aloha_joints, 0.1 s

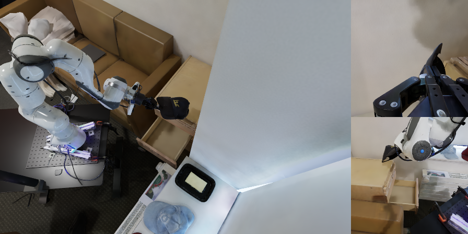R joints 62 11 -38 -143 -123 133 66, 572 102 238, 88 -34 -34, -33 8 -94, 2. Camera 622 -485 1258, 4 45 -89, 100 -7 0
[1.075, 0.193, -0.669, -2.501, -2.148, 2.322, 1.144, 0.02]

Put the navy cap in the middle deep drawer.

[1.037, 0.052, -0.725, -2.645, -2.052, 2.336, 1.068, 0.00]
